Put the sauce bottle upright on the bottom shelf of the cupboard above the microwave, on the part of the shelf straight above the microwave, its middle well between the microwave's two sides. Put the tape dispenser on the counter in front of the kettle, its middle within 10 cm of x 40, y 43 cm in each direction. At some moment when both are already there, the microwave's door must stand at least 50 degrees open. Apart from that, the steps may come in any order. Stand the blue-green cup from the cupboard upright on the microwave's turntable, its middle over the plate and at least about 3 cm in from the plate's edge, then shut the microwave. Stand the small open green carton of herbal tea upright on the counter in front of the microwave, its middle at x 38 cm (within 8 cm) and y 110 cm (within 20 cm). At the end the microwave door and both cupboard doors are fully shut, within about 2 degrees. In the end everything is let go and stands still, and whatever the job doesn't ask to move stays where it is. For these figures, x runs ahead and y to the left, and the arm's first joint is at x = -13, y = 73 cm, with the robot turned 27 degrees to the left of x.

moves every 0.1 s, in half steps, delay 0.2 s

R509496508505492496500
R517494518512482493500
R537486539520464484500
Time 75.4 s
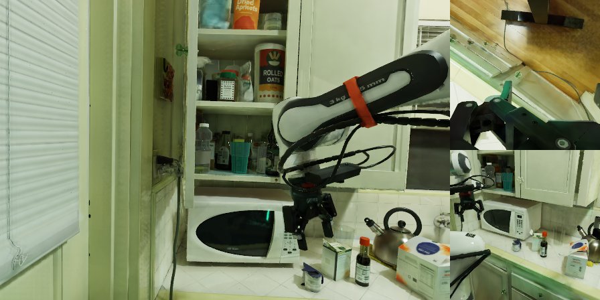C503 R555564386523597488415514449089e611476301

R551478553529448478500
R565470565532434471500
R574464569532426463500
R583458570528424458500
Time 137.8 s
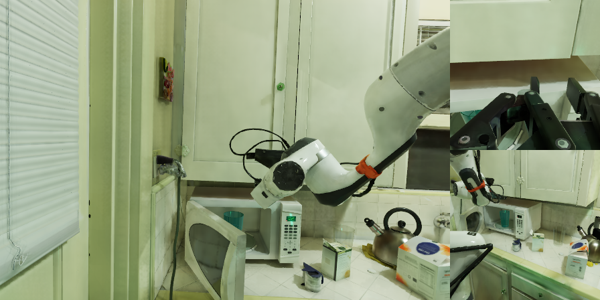C503 R544546466511527596599504487041e602473327

R580652402471542500534
R576656411473542501526
R570662420473542504517
R567666425473542504509
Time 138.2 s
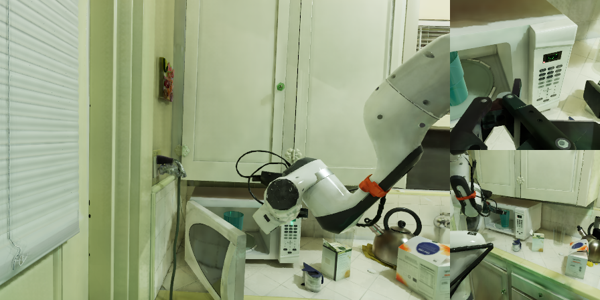C503 R555571452529543586594503467080e601473328

R562660428475542505500
R559652433477540506500
R549620444482534505500
R542592456486526503500
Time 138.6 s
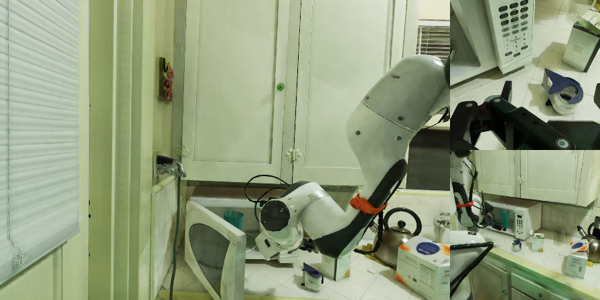C503 R562596443541556572586502449088e594475336

R529550471493518500500
R519522482496512499500
R514506486497508498500
R513498484497506498500
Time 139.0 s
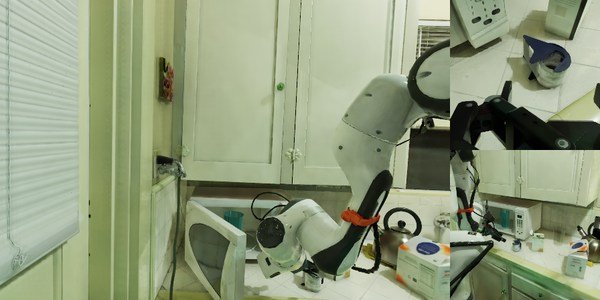C503 R566607440546560566581502441088e590477343

R514498483498506496500
R514498483498504496500
R513498484
R512496486
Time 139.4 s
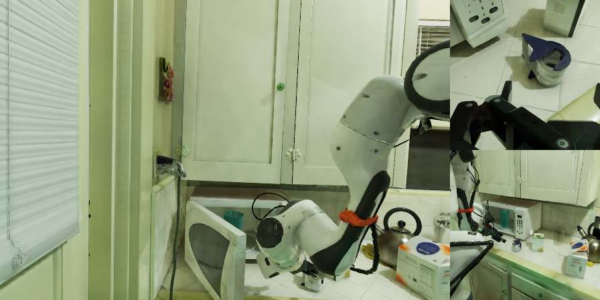C503 R566608439547560564580502440088e589477343

R509496487
R504494491
R502492494
R499492497
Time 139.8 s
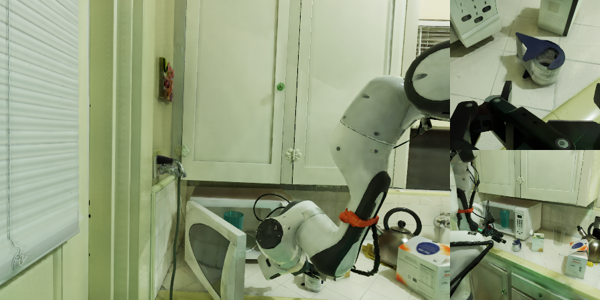C503 R567608438548560564579501439088e589477343

R499492497
R501492498
R501494498
hold
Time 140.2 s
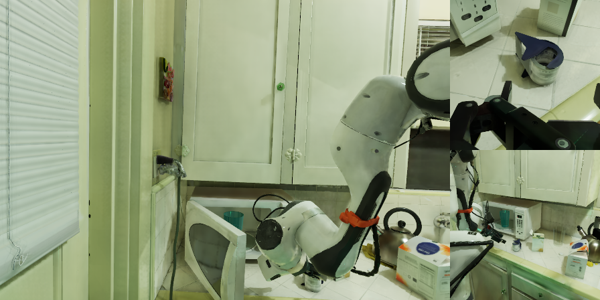C503 R567608438549560564580500440088e589477343

hold
hold
hold
hold
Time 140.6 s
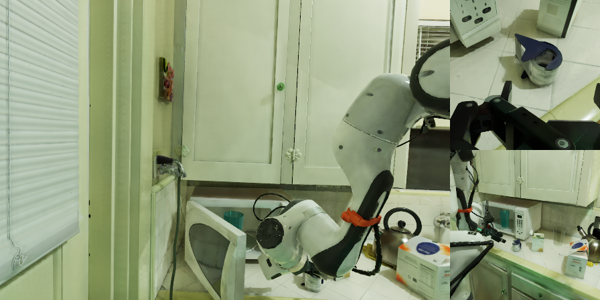C503 R568607437548560564580500440088e590477342

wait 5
R505518518499504502500
R511532534
R528560562499506502500
R541584587499506502500
R542592595
R538594590
R530584578
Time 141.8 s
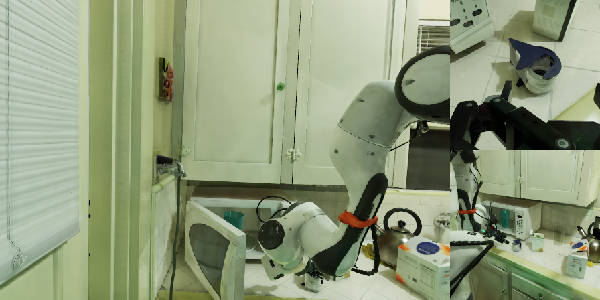C503 R574612444552560561577498437088e587480349

R521574569501498506500
R511558555503498507500
R506546545503498507500
R498534532503498507500
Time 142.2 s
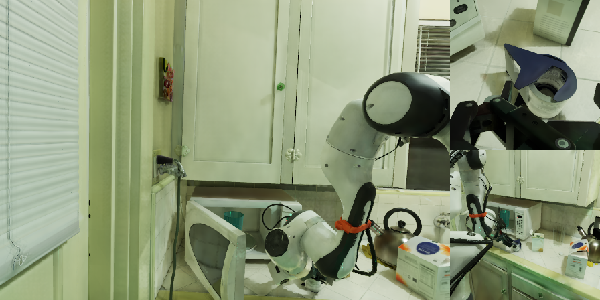C503 R580620452553560560577497436088e584484357

R493526524503496507500
R492522519503496507493
R493520517503496507493
R494520516503496507490
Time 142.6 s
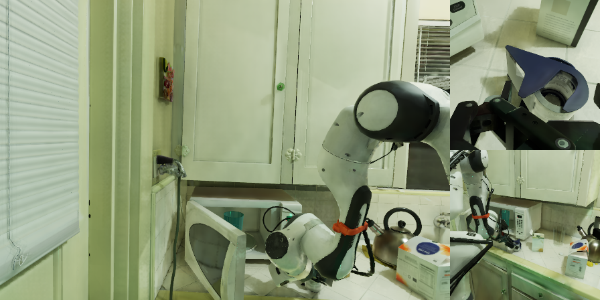C503 R581623454553559560576497436088e583486361

R494520516503496507495
R495518511501498506489
R494512506499500504493
R492504502501500503460
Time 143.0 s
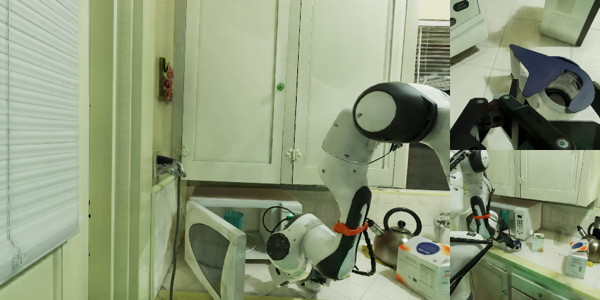C503 R580624455551560562577499437074e583487362

R491496499501500503462
R492496497502500501464
R492496497502500501465
R492496497502500501465
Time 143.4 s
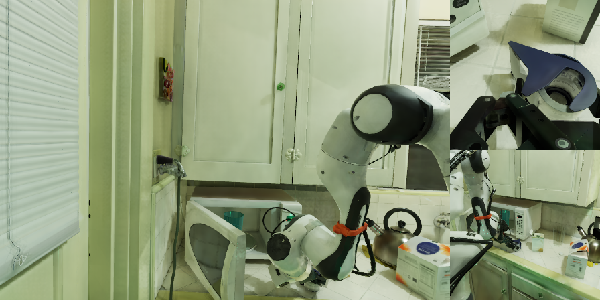C503 R580625456551560561577499437067e582487362

R492496497
R492496497
R492496497
R493496496
R495496497
R498496496
R499496497
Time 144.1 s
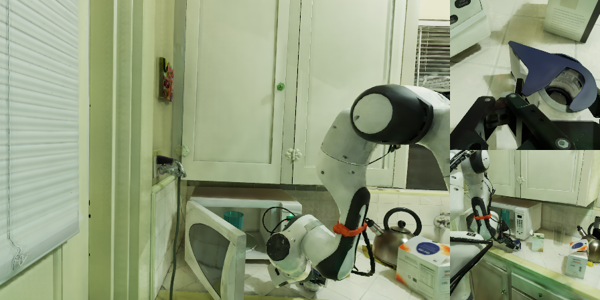C503 R579625456551560562577500437067e582487362

R501496498
R502496497
R502496497
R502496497
R502496497
R504496498
R504496498
R504496498
R504496498
R504496498
R503498499
hold
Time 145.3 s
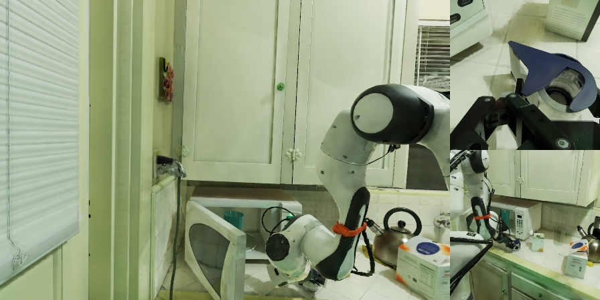C503 R579625456550560562577500437067e582487362

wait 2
R507480497
R509460494
R527444477498504499490
R545434461499506497490
